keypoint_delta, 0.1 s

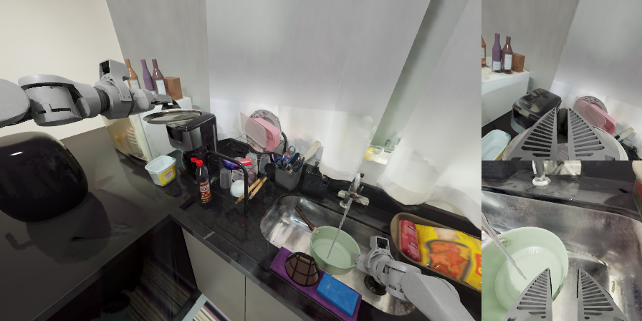R 494 786 465, 23 75 62, 94 -1 -34, 50. L -258 188 674, 29 27 92, 94 -27 -21, 16. Base. Camera 894, 0 54 84, 100 1 0

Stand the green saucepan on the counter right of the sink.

R502507505497500503505500500 L500500500484505504515496497
